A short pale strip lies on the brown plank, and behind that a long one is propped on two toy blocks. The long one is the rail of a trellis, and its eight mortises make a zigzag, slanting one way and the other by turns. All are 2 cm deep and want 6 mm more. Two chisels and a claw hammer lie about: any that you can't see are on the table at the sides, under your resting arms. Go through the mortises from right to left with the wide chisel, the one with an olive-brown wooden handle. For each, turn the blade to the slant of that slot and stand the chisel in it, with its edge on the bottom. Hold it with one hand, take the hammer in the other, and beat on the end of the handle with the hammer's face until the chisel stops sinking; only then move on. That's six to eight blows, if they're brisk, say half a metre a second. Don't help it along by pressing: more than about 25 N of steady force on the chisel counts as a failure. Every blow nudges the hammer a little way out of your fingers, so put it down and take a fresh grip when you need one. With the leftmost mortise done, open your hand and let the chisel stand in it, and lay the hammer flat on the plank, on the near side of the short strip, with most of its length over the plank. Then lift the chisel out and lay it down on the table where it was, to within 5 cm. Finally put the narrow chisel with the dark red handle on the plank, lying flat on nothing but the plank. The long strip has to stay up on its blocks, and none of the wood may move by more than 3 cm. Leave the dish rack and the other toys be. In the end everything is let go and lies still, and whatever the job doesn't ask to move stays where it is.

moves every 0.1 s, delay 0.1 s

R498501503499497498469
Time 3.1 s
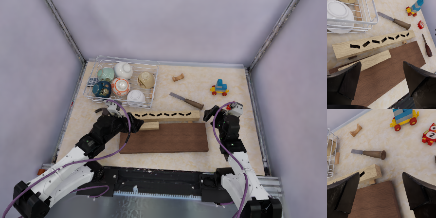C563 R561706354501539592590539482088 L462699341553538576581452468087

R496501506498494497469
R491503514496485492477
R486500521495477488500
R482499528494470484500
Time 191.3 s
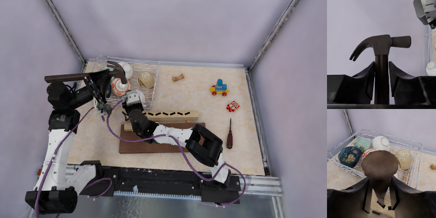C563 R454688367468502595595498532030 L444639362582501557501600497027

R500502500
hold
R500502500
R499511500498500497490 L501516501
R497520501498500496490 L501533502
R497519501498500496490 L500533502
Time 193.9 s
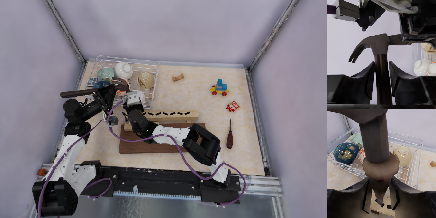C563 R454693368469504595595496531030 L443662363582499558500600501028

R499506500 L501451498497501499473
R499506500 L501545500493501499473
R499506500 L500629506485501498473
R499507500 L500579508484501498490
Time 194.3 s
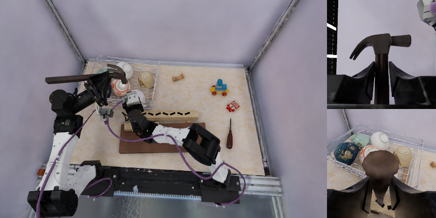C563 R454693368469504595595496531030 L443645361582494556500599511027

R500508500 L500488505488500498490
R499505499 L501436500496501499472
R499505498 L501451498497501499473
R499505498 L501542499493501499473
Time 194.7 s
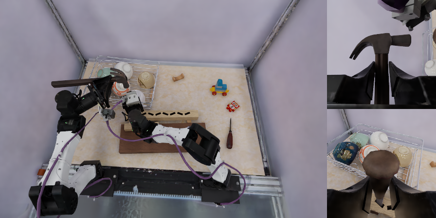C563 R454694369469504595595495531030 L443641362582494557500599511027

R499505499 L500625505485501498473
R499505498 L500578507484500498490
R499505498 L500488505487500498490
R498504498 L501436501496501499471
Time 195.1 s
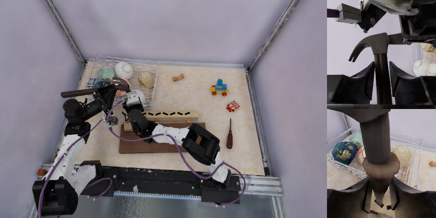C563 R454694369470505595595495530030 L443661364582499558500600500027

R499504498 L501452498497501499473
R499504498 L501543499493501499473
R499504498 L500626505485501498473
R499504498 L500576507484501498490
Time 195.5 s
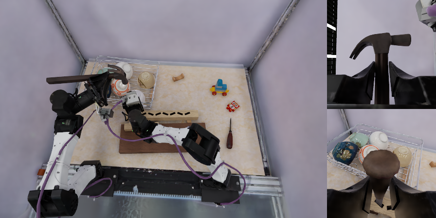C563 R454694369470504595595495531030 L443651362582495556500600509027

R499504498 L500486505488500498490
R498504498 L501436500496501499471
R499504498 L501452498496501499473
R499504498 L501543499493501498473
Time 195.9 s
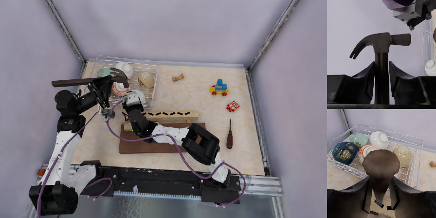C563 R454694369470504595595495530030 L443645363582496557500600508027

R499504498 L500626505484501497473
R500504498 L499584508483500497490
R500504498 L499502506487500498490
R499503498 L501441501495501499471
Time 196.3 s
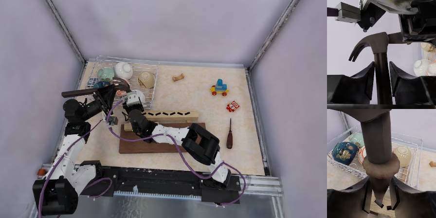C563 R454694369470504595595495531030 L443662364582499557500600502027

R500503499 L501446498495501499473
R500502499 L501473497494501499473
L501500500488501498473
L500508503486501498490
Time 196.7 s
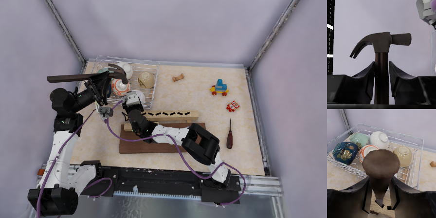C563 R454694369469504595595495531030 L443642362582496556500600507027

L500502503489500498490
L500499503492500498490
L500499503494500499490
L499504504493500499490
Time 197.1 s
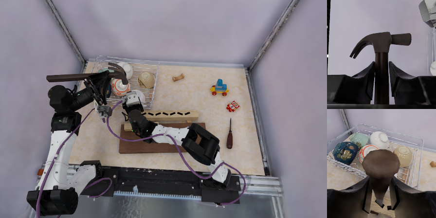C563 R454694369469504595595495531030 L443640362582498556500600504027

L499506505493500499490
L500507505494500499490
L500508505494500499490
L500507504495500499490
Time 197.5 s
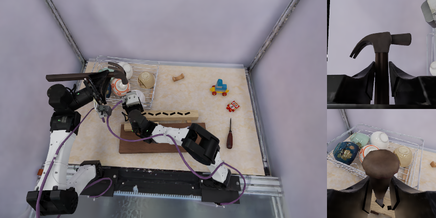C563 R454694369469504595595495531030 L443640362582498557500600502027

L499507504495500499490
L499506504496500499490
L500504503497500499490
hold
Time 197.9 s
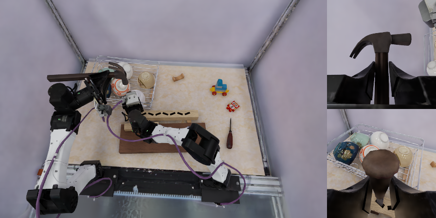C563 R454694369469504595595495531030 L443642363582500557501600498027

hold
L500497499
L500498499
hold
